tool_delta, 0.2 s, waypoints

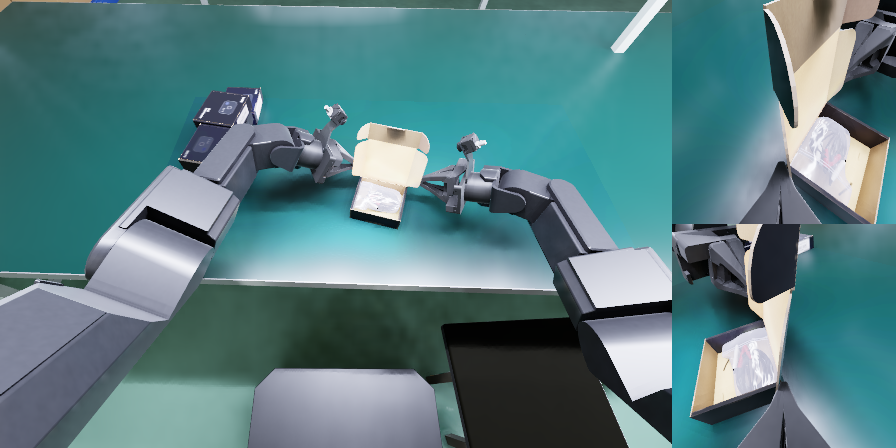R 181 498 390, -83 36 42, 51 19 84, 0. L 36 490 430, 84 51 18, 30 -16 -94, 0. Base. Camera 561, 0 87 50, 100 0 0

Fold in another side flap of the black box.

R500500500500500500500 L500500499500500500500 B500500500
